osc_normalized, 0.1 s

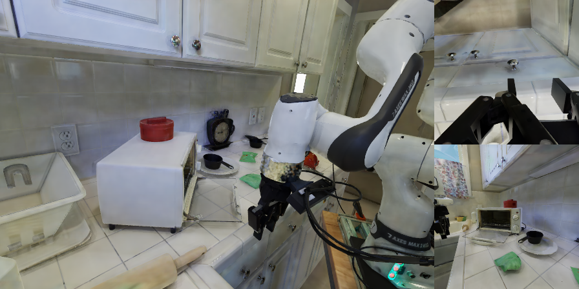R 358 180 62, 6 -4 -100, 52 85 0, 46. Camera 348 647 435, 29 -90 -31, -94 -33 6

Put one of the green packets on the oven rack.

[0.021, -0.072, 0.033, 0.013, 0.022, 0.001, -0.67]
